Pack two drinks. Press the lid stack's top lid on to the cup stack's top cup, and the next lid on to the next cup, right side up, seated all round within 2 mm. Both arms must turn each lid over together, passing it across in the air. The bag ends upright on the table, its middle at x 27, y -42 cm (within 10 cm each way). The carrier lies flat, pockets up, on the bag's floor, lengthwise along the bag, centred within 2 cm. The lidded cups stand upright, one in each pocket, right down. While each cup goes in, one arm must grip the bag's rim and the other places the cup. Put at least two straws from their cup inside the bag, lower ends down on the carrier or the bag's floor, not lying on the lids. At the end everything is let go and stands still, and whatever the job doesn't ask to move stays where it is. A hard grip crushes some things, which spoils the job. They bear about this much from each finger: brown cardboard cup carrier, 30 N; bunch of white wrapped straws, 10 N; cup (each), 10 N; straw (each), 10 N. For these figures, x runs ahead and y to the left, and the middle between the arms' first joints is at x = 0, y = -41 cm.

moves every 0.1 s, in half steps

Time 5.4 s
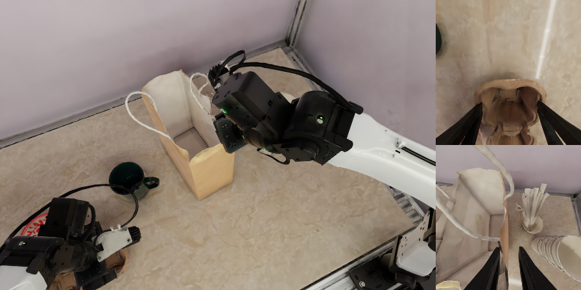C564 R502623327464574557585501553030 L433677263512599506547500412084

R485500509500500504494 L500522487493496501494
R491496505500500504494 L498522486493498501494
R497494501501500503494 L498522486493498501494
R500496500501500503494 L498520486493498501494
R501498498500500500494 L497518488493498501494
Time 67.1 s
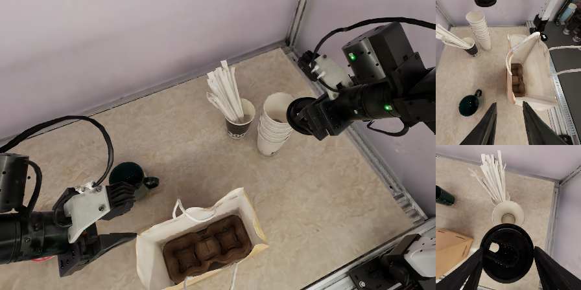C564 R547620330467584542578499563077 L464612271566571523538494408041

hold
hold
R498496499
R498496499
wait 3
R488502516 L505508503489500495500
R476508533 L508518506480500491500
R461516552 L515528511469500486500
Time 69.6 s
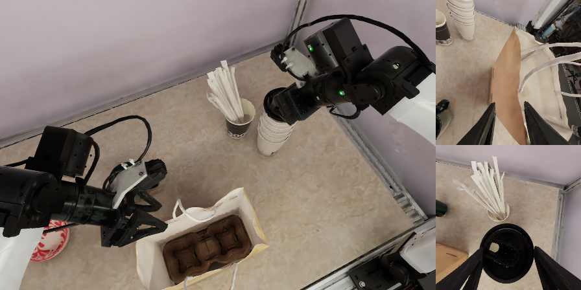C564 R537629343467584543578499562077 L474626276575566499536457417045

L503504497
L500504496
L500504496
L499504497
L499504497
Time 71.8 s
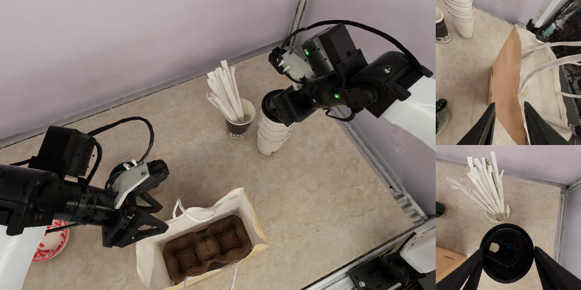C564 R536632344467584543578499562077 L474627276574567497537456418045

R508520488494500495500
R509524486492500494500
R509524486492500494500
R508516488494498495500
R508514488492498494500
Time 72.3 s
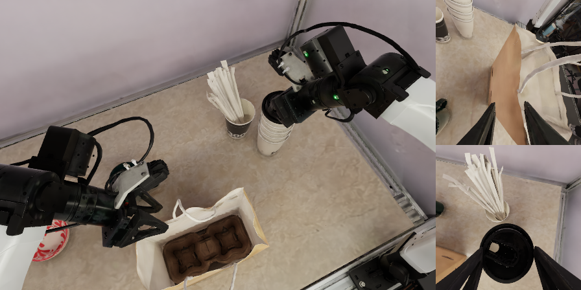C564 R537633344467584543578499562077 L474627276574567497537456418045

R508514488492498494500
R508514488494500495500
R508514488494500495500
R508514488494500495500
R508514488494500495500
R508514488494500495500
R508514488494500495500
R505512489493500497500
R503496495498500499500 L500500500502500501495
R498478499501500503500 L500500500502500501495
R497460501 L499500502500500500494
R497442503 L498500504500500500494
R492414507506500505500 L497500505500500500494
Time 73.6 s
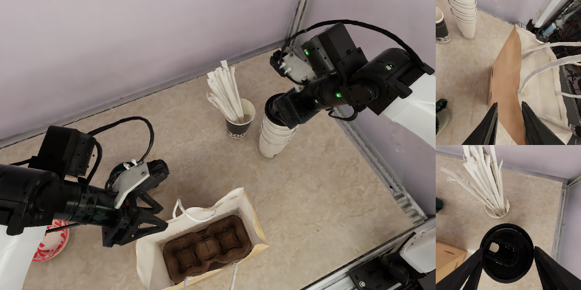C564 R538632342470587539578499562077 L474627276574567498536456418037

R486390516513500510500 L497502507500500500494
R485360517521498516500 L496502505500500500494
R489342515524496520500 L496504500500500500494
R492334498527486523500 L496502498500500500494
R494334484526476525500 L496504500500500500494
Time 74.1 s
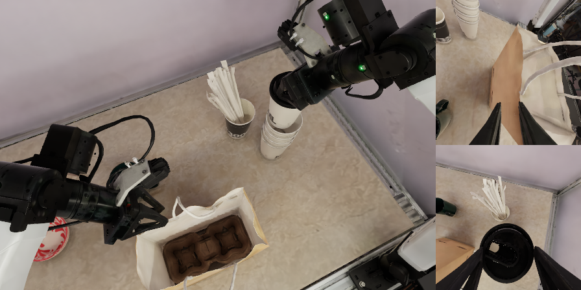C564 R538611342465584543577499564077 L474627277574567498537456418027

R487362441521458525500 L497504501500500500494
R477386406520444524500 L497504501500500500494
R466416372516430523500 L498504499500502500494
R462412353519424526500 L498506499500500500494
R456404341521418532500 L497506501500500500494
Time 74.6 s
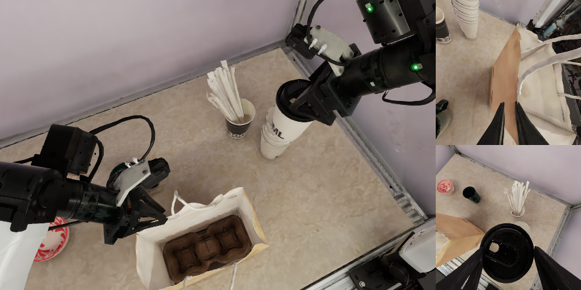C564 R536600324449581529553503585077 L474628277574567497536456418017

R454404342520416533500 L497506501500500500494
R455412345518416533500 L496500498500500500494
R452420346516418532500 L496500498500500500495
R458422362516426532500 L496500498500500500495
R467416377517436534500 L499500497500500500495
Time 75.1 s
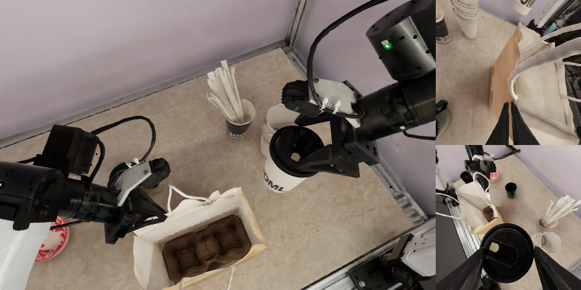C564 R530595297436577500510508599077 L474628277574567497536456418004

R480418420517456534500 L499500497502500501495
R487424452516474532500
R491432476515486529500
R490436484516490527500
R488438488516492527500 L498498499500500500507
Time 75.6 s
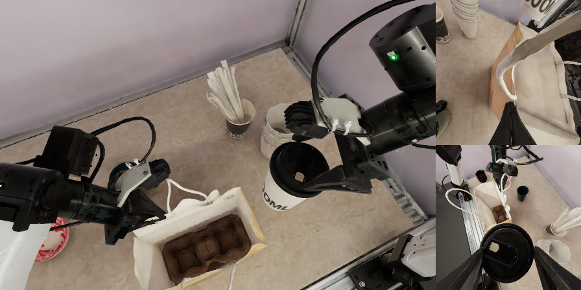C564 R529592290434575493498507600077 L474628277575567497536456418002

R488438488516492527500
R489444491514492526500
R488454497512496521500
R489472504509498515500
R488488508506500507500
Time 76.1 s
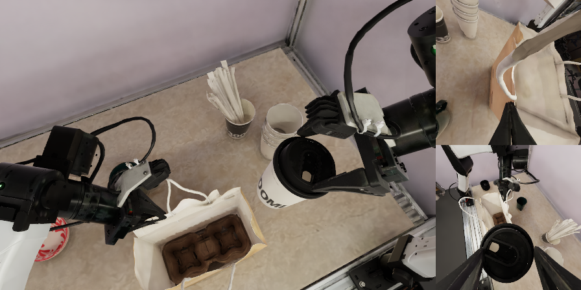C564 R528584288426567495494500600077 L474628277575567497536456418002

R490502508
R495508506
R497510505
R498512504
R498512504
R500512504
R500512504
R500512504
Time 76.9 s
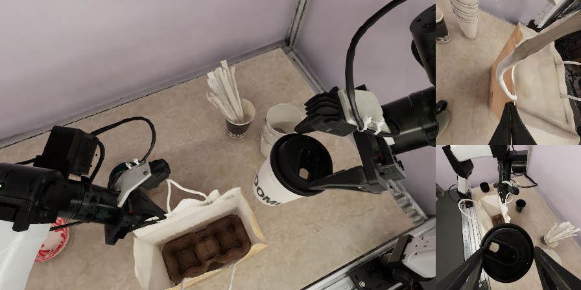C564 R528584288425566496493499600077 L474628277574567497536456418002

R500510504
R500508504
R501506503
R501504503
hold
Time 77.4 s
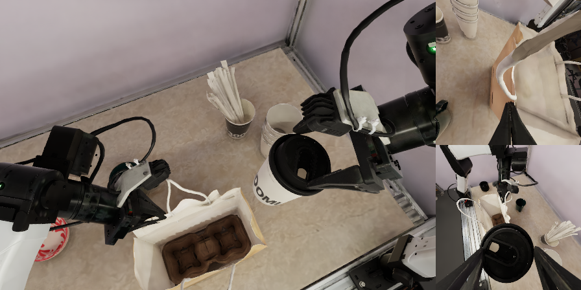C564 R527584289425566496494500600077 L474628277574567497536457417002

hold
hold
hold
R503498499
hold
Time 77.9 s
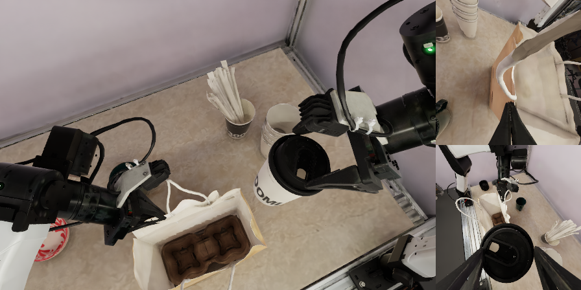C564 R527585289426567495494500600077 L474628277574567497536457417002

R501496498
R501496498
R478496485500488504500
R456494471498478508500
R432494456497466512500
R415490445497456516500
R425484452498462519500
R423482451499464522500
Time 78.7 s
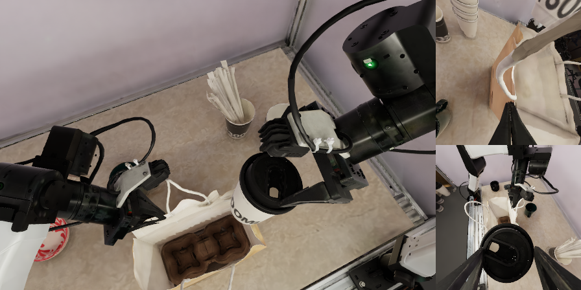C564 R516588283428566481477503597077 L474628277574567497536457417002

R424484450500466520500
R427482449500470520500
R419494452500476515500
R419508456499486511500
R427506462500492509500
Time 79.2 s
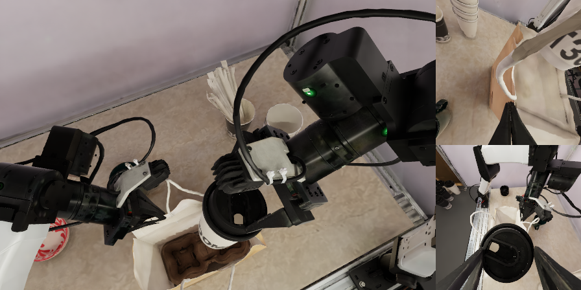C564 R503589274429563470462501593077 L474628277574567497536457417002

R427518467503496503500
R424536474503502497500
R429542483503504495500
R435550483506506492500
R442556487509506491500
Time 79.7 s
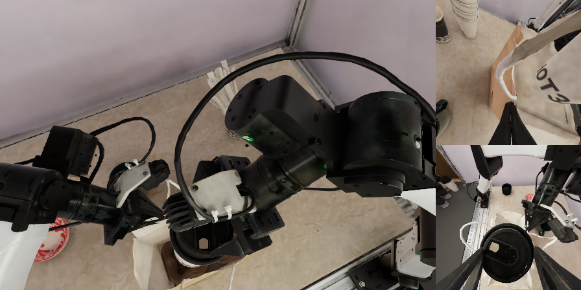C564 R492597268432567470459501591077 L474628277574567497536457417002

R450550488509506491500
R456568486510506492500
R462580487512506492500
R469568490511506496500
R476548489515506507500
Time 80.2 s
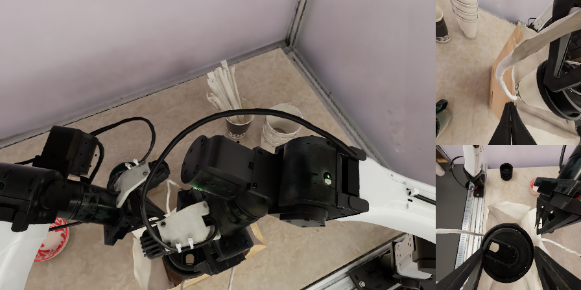C564 R486617265443578474459501591077 L474628277574567497536457418002

R480526491517506516500
R486510491514506517500
R483516494512504517500
R478522496510504518500
R481542498509504513500
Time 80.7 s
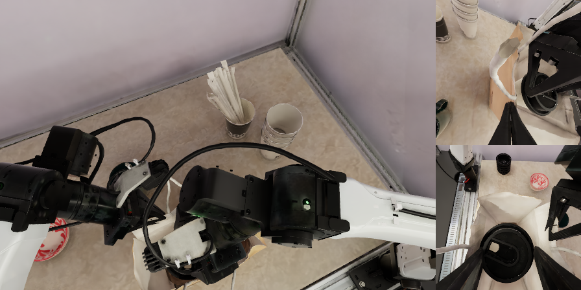C564 R485628263443579480460494591077 L474628277574567497536456418002

R485546495508504512500
R483518494507504514500
R484506497504504515500
R486496496503502517500
R489502495502502514500
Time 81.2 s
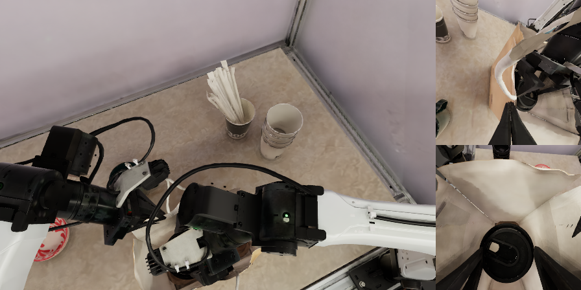C564 R484639263442580483461491591077 L474628277574567497536456418002

R494502493501502512500
R494494493501502512500
R494492493501502512500
R497492492499502511500
R497492492500500509500
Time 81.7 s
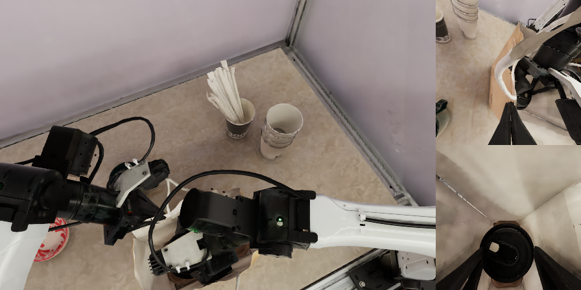C564 R483644264442580484461490592077 L474628277574567497536456418002

R497490492500500509500
R497492492500500509500
R497492492500500509500
R500488491500502509500
R500482491498500508500
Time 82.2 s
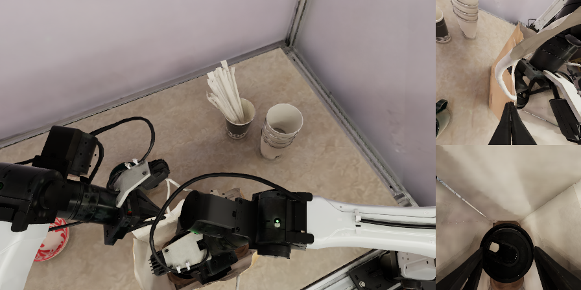C564 R483646264442580484461490592077 L474628277574567497536456418002

R500480491498500508500
R500478491498500508500
R500478491498500508500
R500478491498500508500
R499480493499500506500
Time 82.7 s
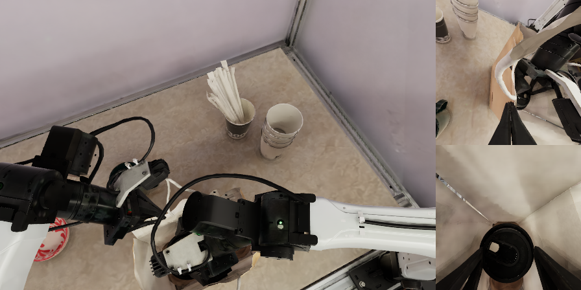C564 R483644263440578484461489591077 L474628277575567497536456418002

R498486495
R499496497
hold
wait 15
R500510500
R500516500
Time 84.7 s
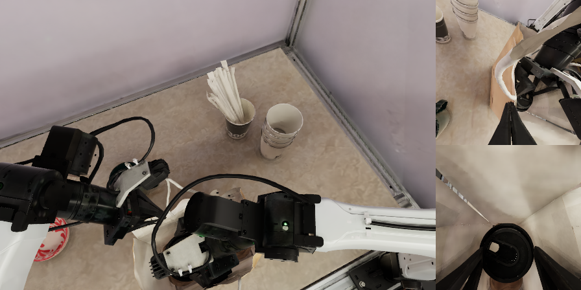C564 R483643262439577484461489592077 L474628277575566497536456418002

R500520500
R500522500
R500524500
R500526500
R500530500
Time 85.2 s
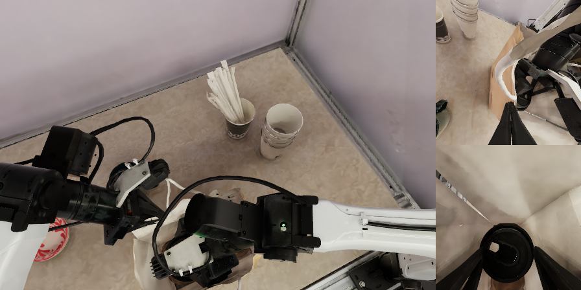C564 R483645262439577484461489592077 L474628277575566497536456418002

R500526500
R499524502
R499526502
R499530502499502497500
R502528501
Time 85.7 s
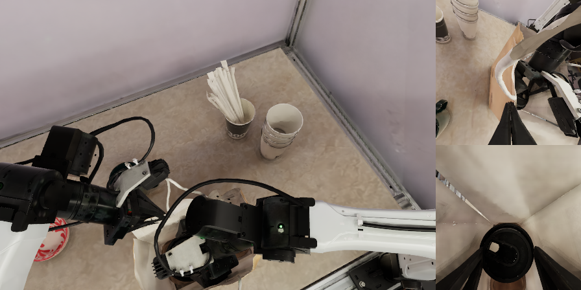C564 R483647262439577484461489592077 L474628277575567497536456418002

R499528502
R501534503
R501538503
R502536501
R501536503
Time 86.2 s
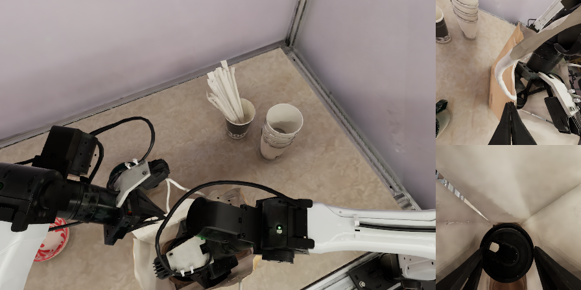C564 R483649262438577484462488592077 L474628277575567497536456418002

R501538503
R501542503499500493500
R501538503499500493500
R501540503499500493500
R503540503499500493500
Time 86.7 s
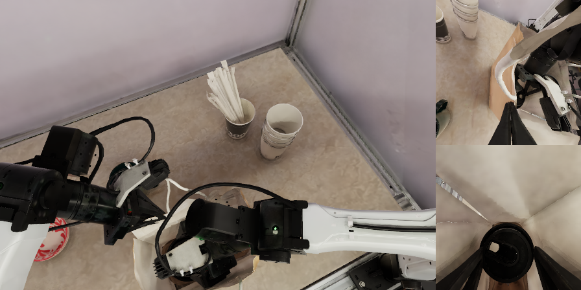C564 R482652262439577484462489592077 L474628277574567497536456418002

R503542503498500495500
R503540503498500495500
R505544504499500493500
R505542504499500493500
R505546504497500492500
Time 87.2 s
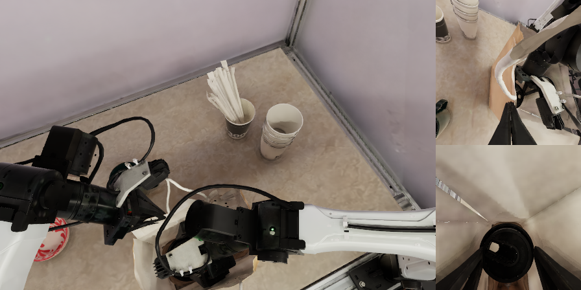C564 R482654262439577484462489592077 L474628277574567497536456418002

R505542504497502492500
R506540505497502492500
R507538503497500492500
R509538504497500492500
R509536504497502492500
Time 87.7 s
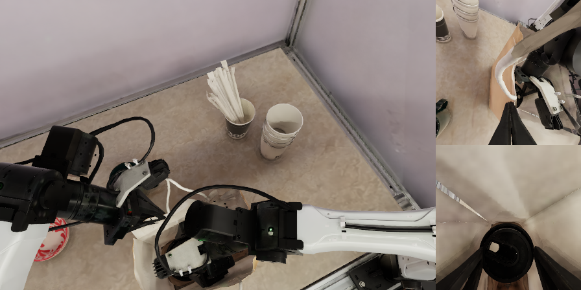C564 R482655262438577484462489592077 L474628277574567497536456418002

R509536504497502492500
R510536502497500492500
R512536503498500490500
R513536501498500490500
R513536500498500490500
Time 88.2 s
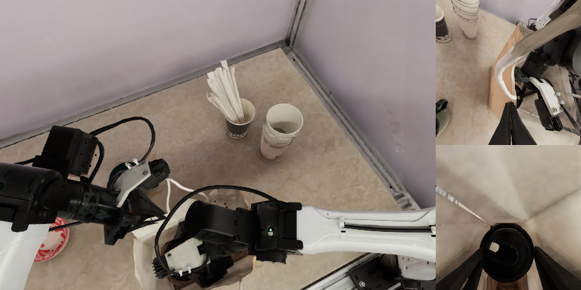C564 R481655263437576484462488592077 L474628277574567497537456418002

R514534498497500488500
R516534499497500488500
R516534499497500488500
R516532499497500488500
R514530498499500488500
R513526500498500490500
R512524499498500490500
R512524499498500490500
R505520498499500488500
R501516498500500485500
R499514497500502485500
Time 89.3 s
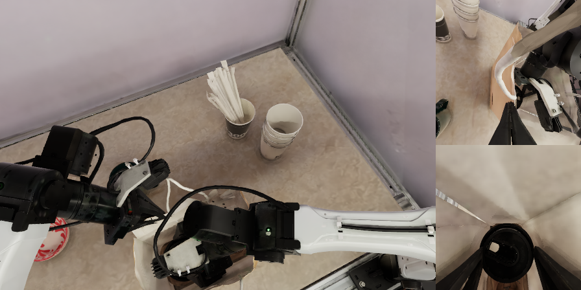C564 R480655262438576483461489592077 L474628277574567498537457418002

R500514496501502483500
R500500500500500500500 L503496499
R500500500500500500500 L505496498
R502498501 L505496498
R505496498 L505496498
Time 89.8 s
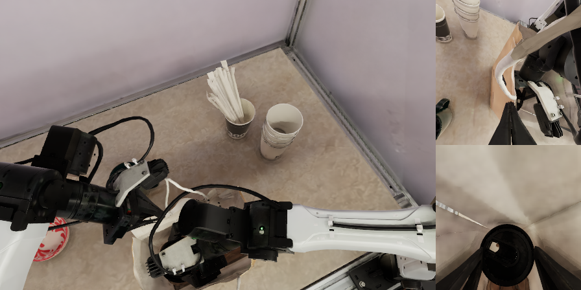C564 R478656262436574480461491592077 L473628277574567498537457417002

R506494501 L505496498
R506492501504500495500 L503498497
R508494502504500495500 L503498499
R508492502504502495500
R508492502504502495500
R508492502504502495500
R507492503504502495500
R507492503504502495514
R507492503504502495507
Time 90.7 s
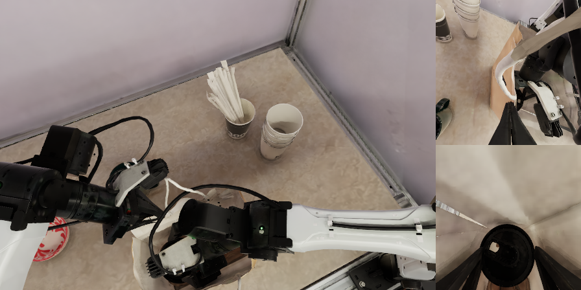C564 R478656261437574478460493591083 L473628277574567498537457418002

R507492503504502495500
R505488509508504497500
R507488510509504495500
R507488510509504495500
R507488510509504495500
R510468511509504495500
R512448512509504495500
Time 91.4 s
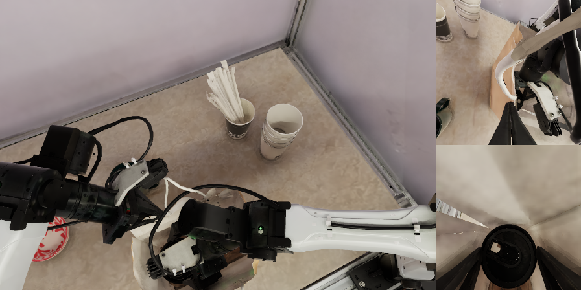C564 R478656261437574477460494591084 L473628277574567498537457418002

R518420513507504494500
R525392514507504494500
R529358513505504498495
R518360513506502507495
R513334515505502513493 L492506503
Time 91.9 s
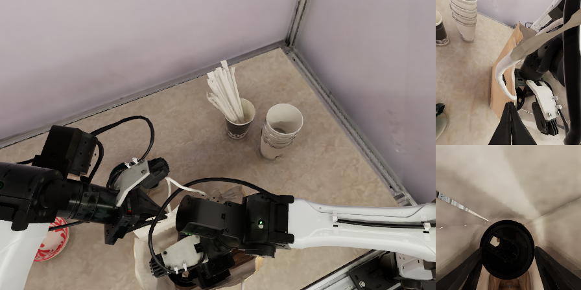C564 R484654261449582476460502592079 L475627277577564497534454418002

R499344513507502523493 L489510504502498510500
R486346511508502530495 L489510504502498510500
R478356510510500535493 L489512504502498510500
R473360510511500538506 L487512505502498510500
R473358512510500540500 L488512503502498510500
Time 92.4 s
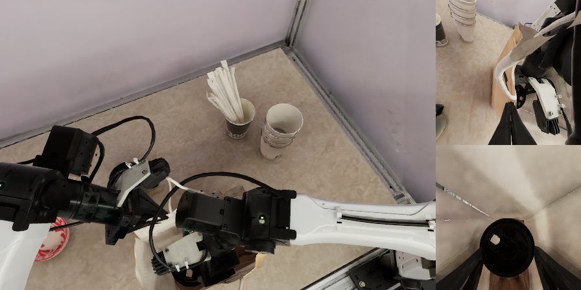C564 R486652261453585475461505592078 L475627277577564496534454418002

R471360511510500540500 L489510504502498510500
R479322512508502541500 L490508502503498508500
R482330511507500538500 L495504502
R488350508506500534500
R500350504503500528500
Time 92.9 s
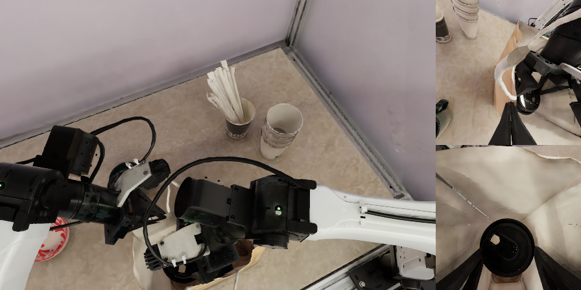C564 R484639263447581477461501592078 L474628277574567497536457418002

R518344508500498524500
R513354510500498524500
R526352516498498523500
R553366524498498519500
R573350533499498522500
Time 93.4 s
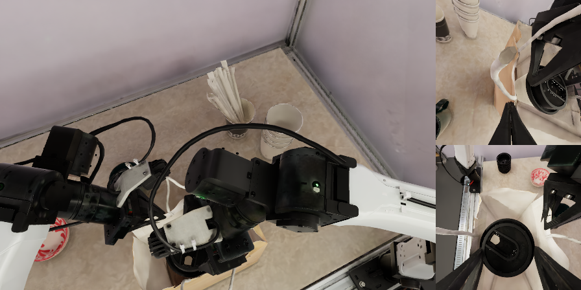C564 R489622266445580475463504593078 L474628277574567498537457418002

R581366535501496522500
R582384527503494523500
R573400514504492524500
R557412506506492525500
R541426501506492525500
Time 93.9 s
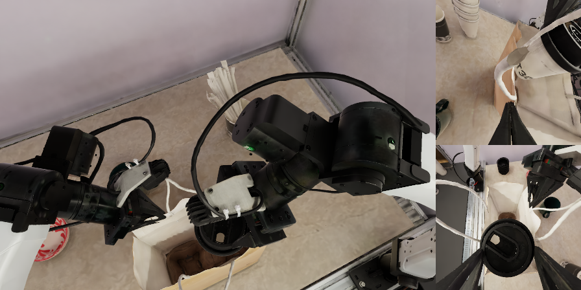C564 R503611273443578474465505593078 L474628277574567498537457418002

R532438502505492522500
R525446503505492522500
R522448504506494520500
R521448503508494521500
R520446500508494521500
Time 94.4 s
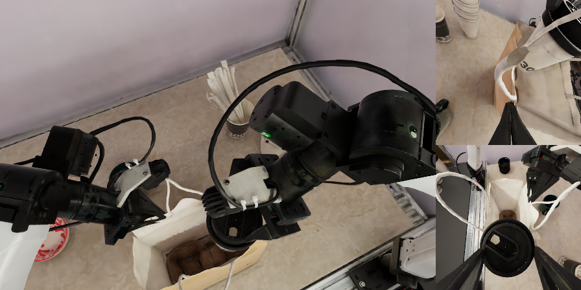C564 R507610275443578473464506593078 L474628277574567498537457418002

R520446500507494523500
R522446501507494523500
R516450499508494521500
R508450497508494521500
R503452495508494521500
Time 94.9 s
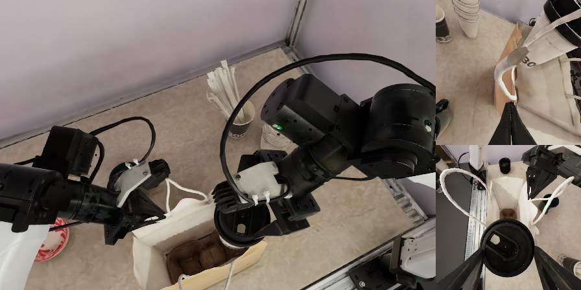C564 R510609276443577472463506593078 L474628277574567498537457418002

R501452494508496521500
R500452496508496521500
R500454496508496521500
R500456496508496521500
R496464498508498517500
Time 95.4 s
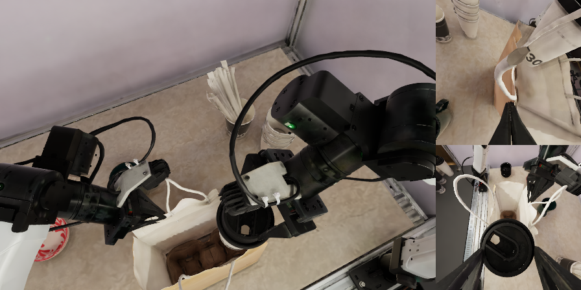C564 R511605275439575473462503592078 L474628277574567498537457418002

R493478501506498511500
R489494504
R489502504
R492504503
R494504504
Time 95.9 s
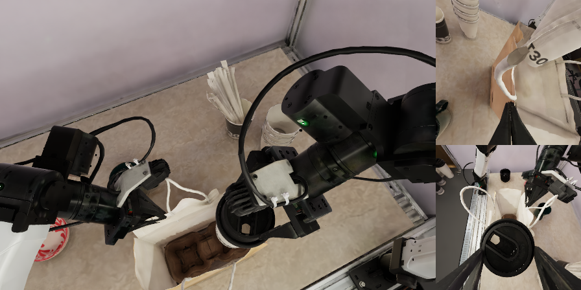C564 R511602275436572474461499592078 L474628277574567498536457418002

R495504502
R495504502
R497504501
hold
hold
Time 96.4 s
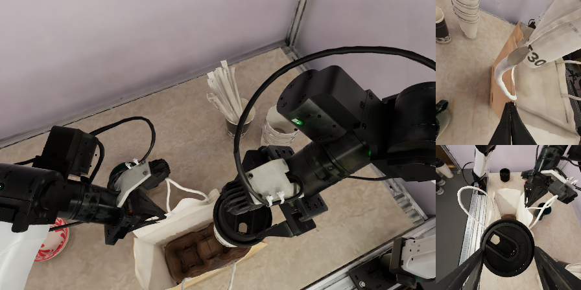C564 R510603275436573474461499592078 L474628277574567498536457418002

hold
R478498494
R457498489
R431502482500500496500
R419516469497500492500
R443518476498504490500
